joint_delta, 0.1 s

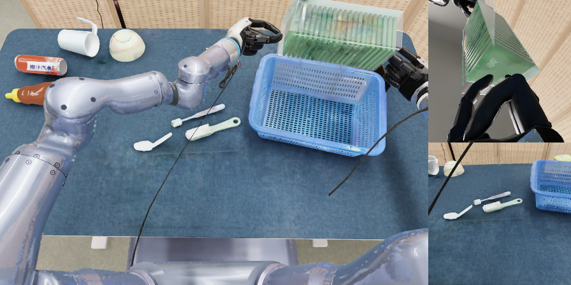R joints 7 -79 70 -75 18 -4 -23, 525 -423 248, 61 53 59, 79 -48 -39, 17, tips -27 99 107, -49 114 132, -46 76 90, -56 72 72, -63 75 50. L joints -95 -102 -41 -47 -20 26 1, 569 -174 257, 15 -95 28, 93 5 -35, 18, tips 21 96 109, 46 113 133, 39 78 82, 46 78 64, 56 80 46. Camera -2 -6 795, 47 -1 -88, -2 -100 0

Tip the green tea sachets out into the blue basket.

R499402568560453420433498t500500500i500500500 L537440440511723506411498t500500500i500501500
